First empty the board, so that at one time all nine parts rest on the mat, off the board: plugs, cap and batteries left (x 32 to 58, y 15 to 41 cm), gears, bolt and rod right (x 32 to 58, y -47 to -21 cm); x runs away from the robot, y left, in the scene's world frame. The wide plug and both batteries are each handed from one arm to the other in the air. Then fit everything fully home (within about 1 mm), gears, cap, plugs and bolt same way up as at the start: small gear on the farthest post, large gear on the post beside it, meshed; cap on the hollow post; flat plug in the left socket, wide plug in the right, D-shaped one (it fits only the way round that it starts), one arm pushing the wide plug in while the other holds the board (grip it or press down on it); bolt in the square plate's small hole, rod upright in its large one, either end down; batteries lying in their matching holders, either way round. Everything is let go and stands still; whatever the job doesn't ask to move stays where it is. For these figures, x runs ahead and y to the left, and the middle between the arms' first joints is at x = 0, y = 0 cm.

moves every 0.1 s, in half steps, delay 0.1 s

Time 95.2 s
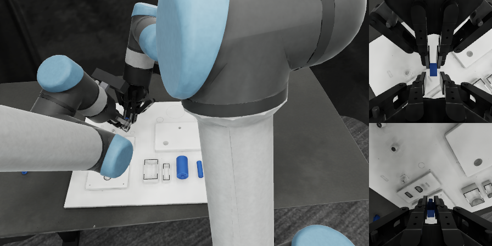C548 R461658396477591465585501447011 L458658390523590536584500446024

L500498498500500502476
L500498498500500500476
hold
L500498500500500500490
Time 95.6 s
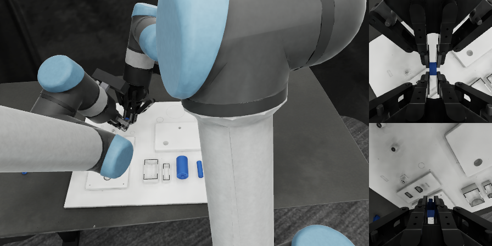C548 R461658396477591465585501447011 L458658390523591536584500446011

L500498500500500500490
L500498500500500500490
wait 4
R500500502500500498518
R500500502500500498518
R500500502500500498518
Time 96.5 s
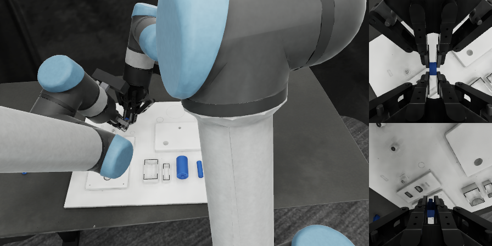C548 R461658396477591464584501446011 L457658390522591536584500446011

R500500502500500500518
R500498502500500500515
hold
hold
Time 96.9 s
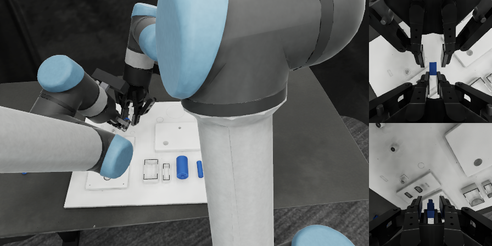C548 R461658396477591464584500447028 L457658390523591536584500446011

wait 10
R507480509
R516438525
R523416532
R519424530
R515444521
R508466512
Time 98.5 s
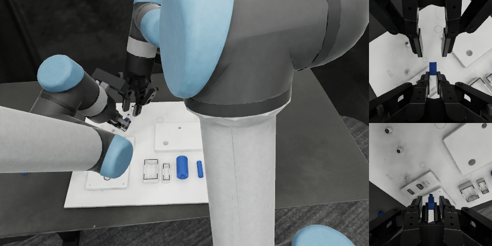C548 R463651399477590464584500446028 L458658390523591536584500446011

R505480507
R501488504
R502492502
R500494502
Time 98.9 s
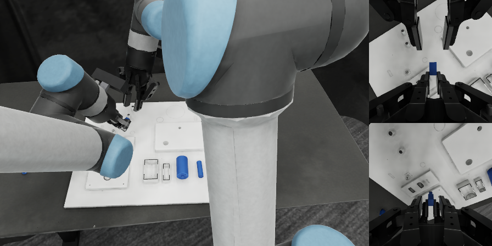C548 R463648400477590464584500446028 L458658390523591536584500446011

hold
hold
hold
hold
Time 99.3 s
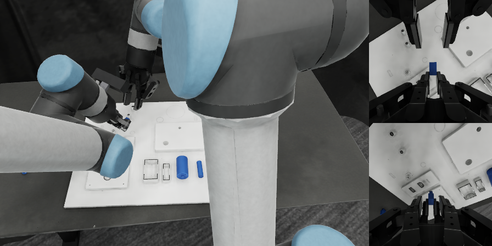C548 R464647400477591464584500447028 L457658390523591536584500446011

hold
L485504508500496500490
L443516525500490500490
L381532547500480500490
L309550565500468500490
L245568569498458500490
L284558553498466500490
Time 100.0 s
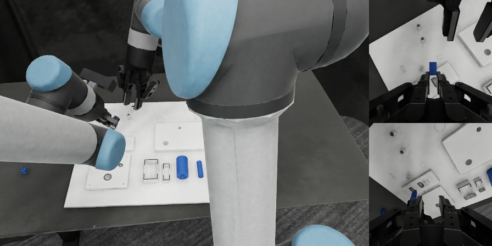C548 R464647400477591464584500447028 L445661395520591537588500453011

L256566539498462500490
L249570519500462500490
L302556510500470500490
L308556498500472498490
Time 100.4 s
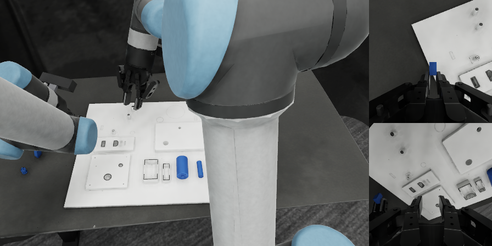C548 R463647400477591465584500447028 L416669400514591539595500468011

L347546491500478498490
L394532492500486498490
L432520493500492500490
L464510496
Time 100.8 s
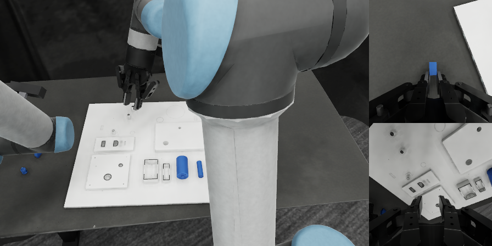C548 R463647400477591464584500447028 L397675400510591540597499477011

L484506497
L494502499
hold
hold
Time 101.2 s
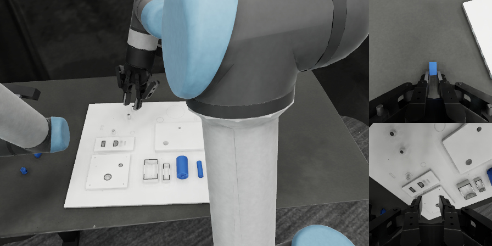C548 R463647400477591464584500447028 L393675400509591541598500478011

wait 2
L500506500
L500512500
L500516500
L500518500502500498490
L500516500
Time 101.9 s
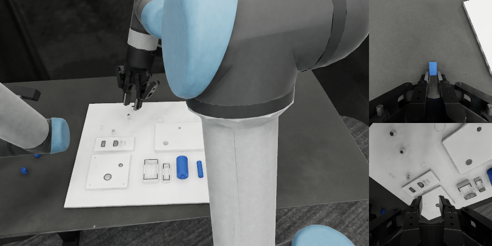C548 R463647400477591464584500447028 L393676400509591541598500478011

L500514498
L501512496
L501510496
L501508494
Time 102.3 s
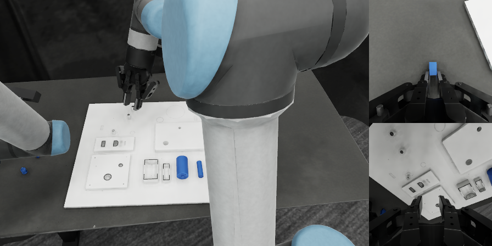C548 R463647400477591464584500447028 L393678400510590542598499478011

L501506494
L501504494
L501504494
L501504494498500500515
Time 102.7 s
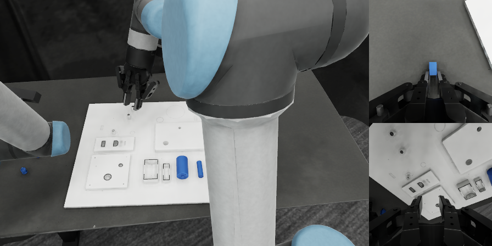C548 R463647400477591464584500447028 L393678400510590542598499478011

L501504496498500500515
L501504496498500500515
L501504496498500500515
L501502496498500500506
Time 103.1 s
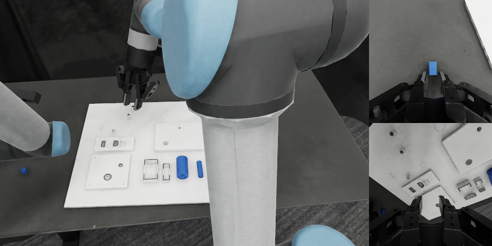C548 R463647400477591464584500447028 L393678400510590542598499478023

hold
hold
hold
hold
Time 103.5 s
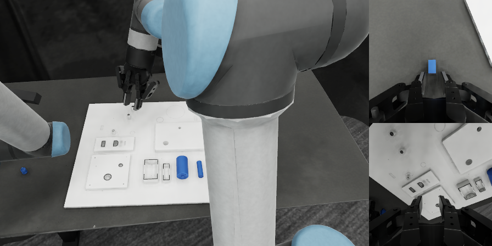C548 R463647400477591464584500447028 L393679399510591541598499478026

L500496502
L499496504
L499496504
L499484504
L500474502
L500462502
L500454502
L499450504
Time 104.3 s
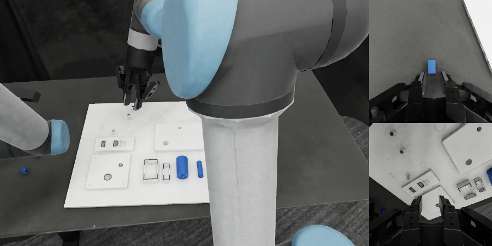C548 R463647400477591464584500447028 L393677399510591541598499478026

L499452504
L499464504
L499476504
L499486504
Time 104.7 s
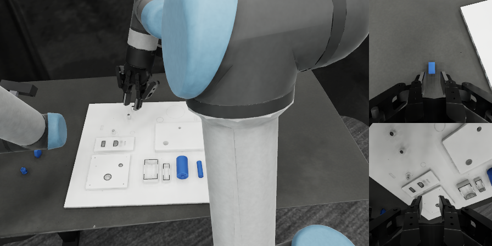C548 R463647400477591464584500447028 L393672399510591541598499478026

L499492504
L499494504
hold
hold
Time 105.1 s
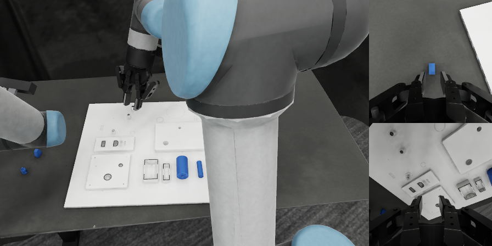C548 R463647400477591464584500447028 L393670400510591541598499478026

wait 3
R509504497500498500500
R532514489502490498500
R565528476504478499500
R602544460507464497500
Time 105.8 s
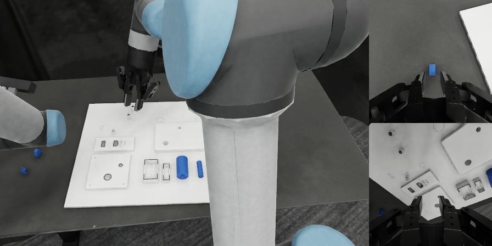C548 R465648400478591464585500448028 L393670400510591541598499478026

R637556442507452497500
R663566424507440497500 L500504498
R680572406504434499500
R684572393500430498500
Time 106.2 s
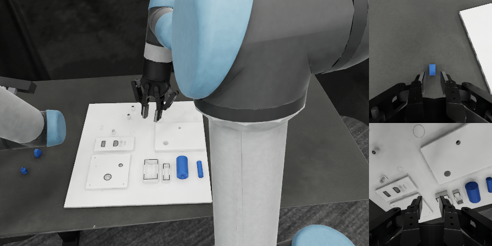C548 R479655393486592463593500464028 L393670400510591541598499478026

R677568388498430500500
R660560389496434501500
R634550401494442501500
R600536423496456501500
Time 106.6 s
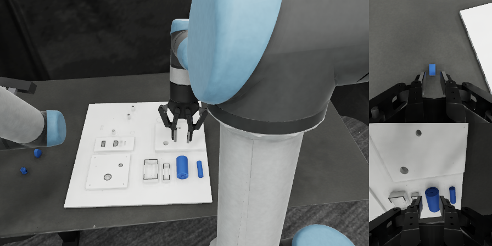C548 R501663380497591460600500492028 L393670400510591541598499478026

R563522450496472501500
R537512470498484502500
R519506485500492500500
R509502493
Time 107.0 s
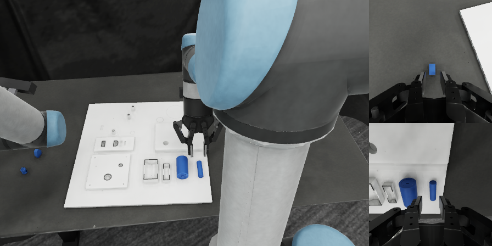C548 R510667373503591458600500507028 L393670400510591541598499478026

R504500499
hold
hold
hold
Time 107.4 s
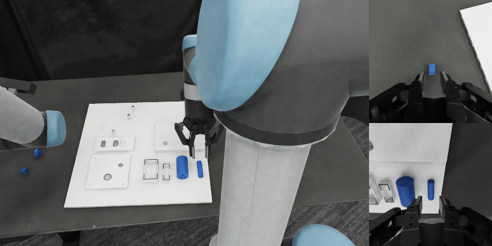C548 R511667372503591458600500508028 L393670400510591541598499478026

hold
R500520502
R500560500
R500580500
R500572498
R500552498
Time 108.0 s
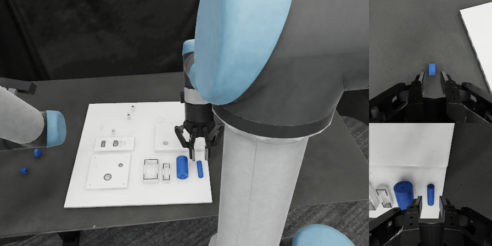C548 R511672373503591459600500508028 L393670400510591541598499478026

R500530498
R500516498
R500510498
R500506498
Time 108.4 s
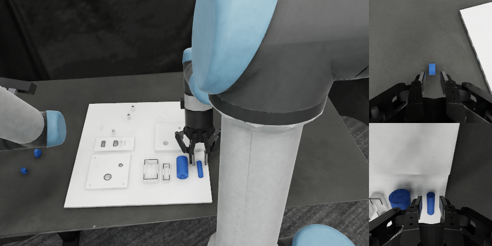C548 R511676373503591459600500508028 L393670400510591541598499478026

R500504498
hold
hold
hold
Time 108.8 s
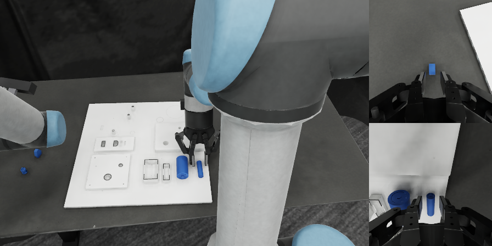C548 R511677372503591458600500508028 L393670400510591541598499478026

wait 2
R500500500500500500488
R500500500500500500488
R500500500500500500471
R500500500500500500471
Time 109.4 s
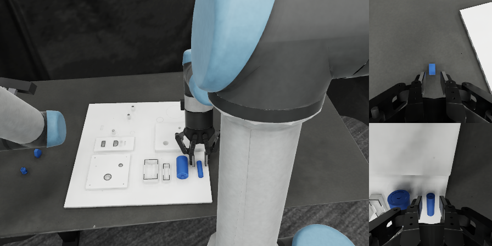C548 R511677372503591458600500508025 L393670400510591541598499478026

R500500500500500500478
R500500500500500500483
R500500500500500500487
R500500500500500500487
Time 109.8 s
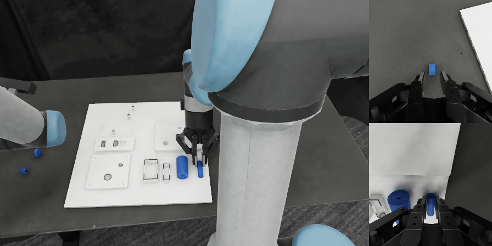C548 R511677372503591458600500508013 L393670400510591541598499478026

R500500500500500500487
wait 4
R500488500
R500476500
R500464500
R500456502
R500452502
R499448504
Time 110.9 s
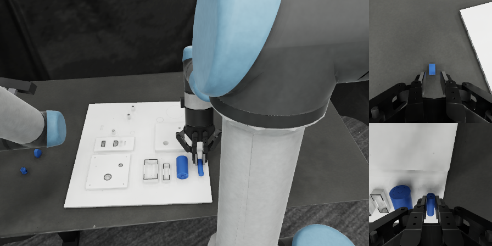C548 R511674372503591458600500508013 L393670400510591541598499478026

R499448504
R499458504
R500470502
R500482502
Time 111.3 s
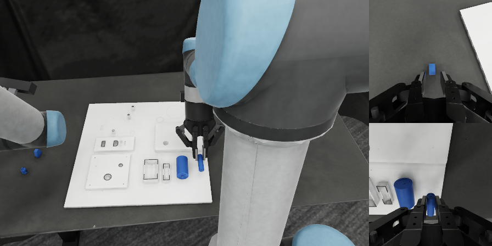C548 R511668372503591458600500508013 L393670400510591541598499478026

R500490502
R499494504
R499494504
R499496504
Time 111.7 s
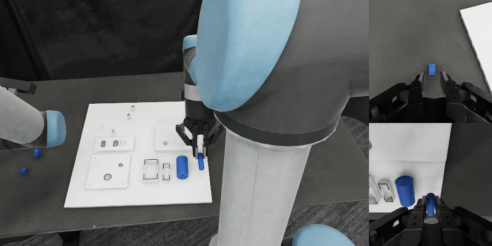C548 R511667372503591458600500508013 L393670400510591541598499478026

hold
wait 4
L520494501500502500500
L570478506500510500500
L641458503500520500500
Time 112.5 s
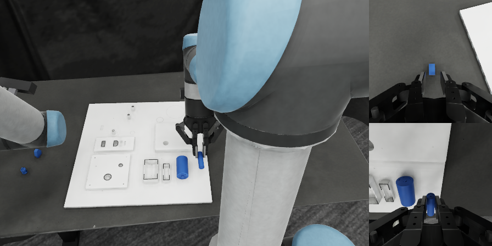C548 R511666372503591458600500508013 L394670400510591541598499478026

L716440491500532502500
L774426473500540502500
L728440469500534502500
L740440449500538500500
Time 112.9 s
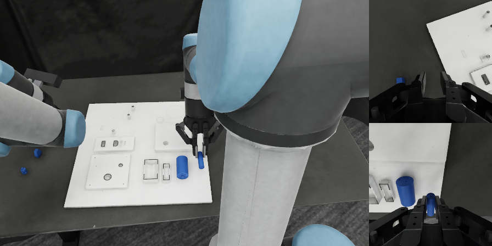C548 R511666372503591458600500508013 L416663400514591540594499467026

L730444431500538500500
L718448421500536500500
L679458426500530500500
L621474443498522500500
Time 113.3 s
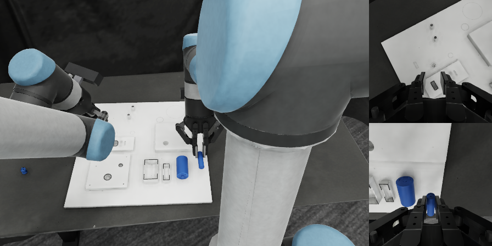C548 R511666372503591458600500508013 L444656394520590538588500453026

L571486461498514500500
L536496478498508500500
L516500487
L508504491
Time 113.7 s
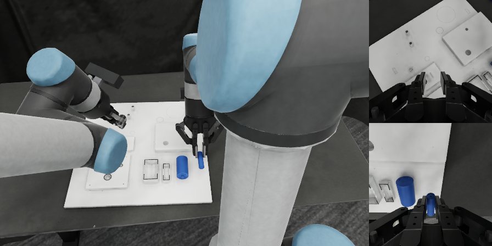C548 R511666372503591458600500508013 L455653388523590536585499447026

L503504494
L501504496
L500504498
hold
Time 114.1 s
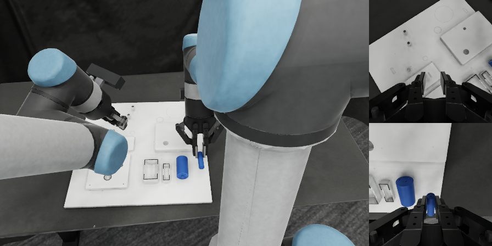C548 R511666372503591458600500508013 L456653388524591535584499446026

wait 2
R495498503500502500490
R477496516502510500490
R452492535504520501490
R420486554506532499490
R389482573506544499490
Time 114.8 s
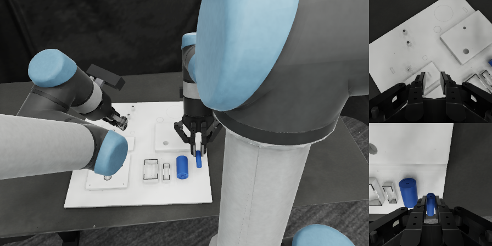C548 R509666374502591459600500504013 L456653388524591535584499446026

R362476585506554499490
R339472591506562501490
R323468590504566501490
R316468585500568502490
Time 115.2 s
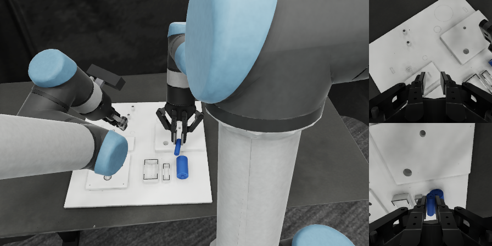C548 R496664382495592461599500487013 L456653388524591535584499446026

R319466575497564504490
R331468563495558503490
R356472549495548503490
R391478537495536503490
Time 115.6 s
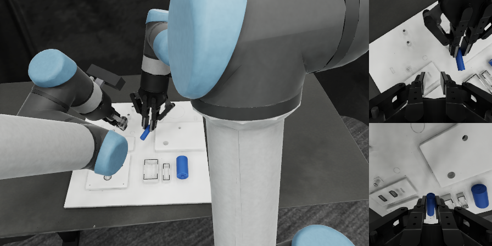C548 R473660393483592464591500458013 L456653388524591535584499446026

R427486522496524501490
R457490513498514502490
R476494508500506500490
R487496504
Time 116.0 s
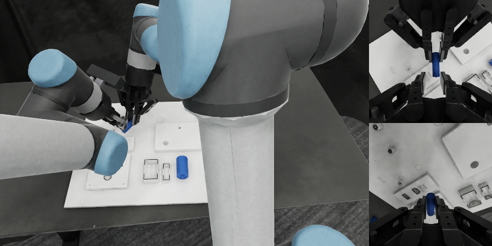C548 R462658396478591465585500447013 L456653388524591535584499446026

R491498503
R495498503
R498498502
hold
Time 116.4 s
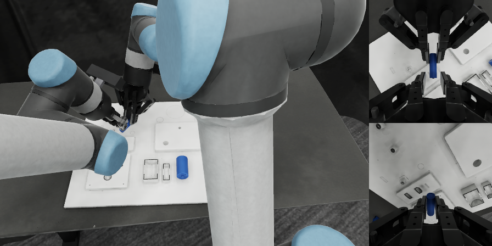C548 R461658396478591465584500446013 L456653388524591535584499446026

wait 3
L502510502
L506530511
L510540516502500498500
L508538513
L507528509
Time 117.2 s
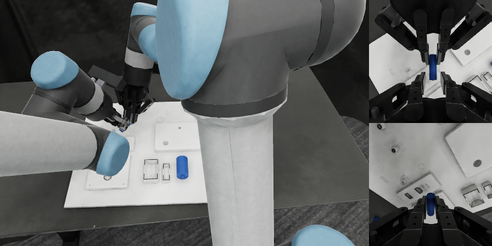C548 R461658396478591465584500447013 L457655389524590536584499446026

L504518503
L500512498
L501510496
L499508494
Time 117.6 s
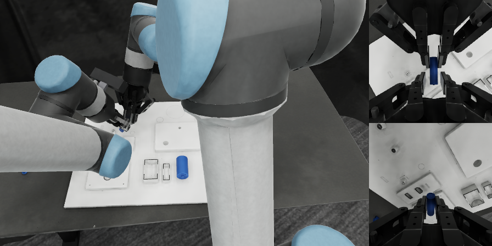C548 R461658396478591465585500447013 L457657390524590537584499446026

L499506494
L499504496
hold
hold
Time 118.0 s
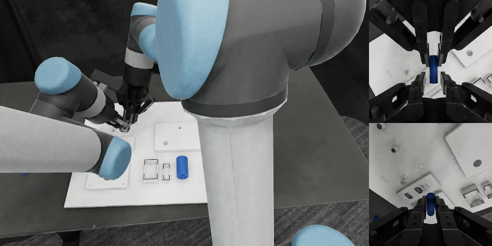C548 R461658396478591465585500447013 L457658390524590536584499446026

hold
hold
L500500500500500502474
L500500500500500502474
L502500500500500500474
